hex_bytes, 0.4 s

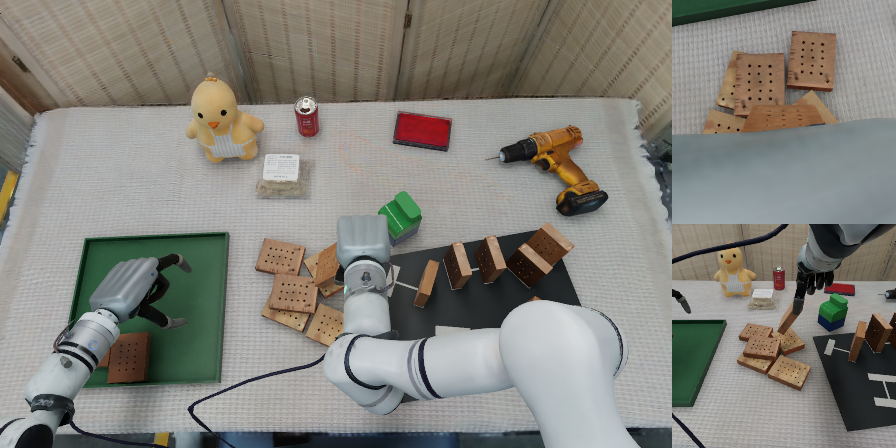R -5 747 271, -49 87 3, 13 4 99, 65, tips -21 85 135, -30 139 150, -37 81 95, -41 87 70, -53 92 57. L -280 764 213, 65 76 3, -4 0 100, 82, tips 0 76 138, 12 148 148, 23 82 97, 37 84 82, 59 86 88. Camera 902, -2 91 41, 100 2 0

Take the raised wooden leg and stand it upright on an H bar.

6C384D7BD79C64089DCE4800800800800800800800800800800800800800800800AA673F7217EF9807EC266800800800800800800800800800800800800800800800
